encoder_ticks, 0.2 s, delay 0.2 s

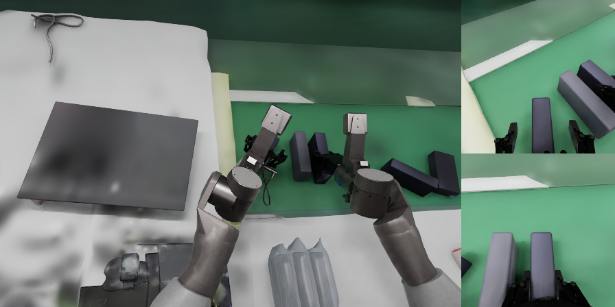R joints 11 12 -21 -97 37 49 -40, 541 -181 13, 74 -6 -67, -8 -100 0, 33. L joints -14 7 29 -96 -8 47 -7, 538 -10 60, 70 -48 -52, -57 -82 0, 70. Camera 149 197 682, 50 -15 -85, -8 -99 13
2169,2188,1812,945,2474,2603,1598,33,1887,2123,2375,955,1958,2585,1968,70

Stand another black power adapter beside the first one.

2168,2188,1812,945,2473,2603,1598,48,1884,2128,2376,956,1956,2583,1962,56
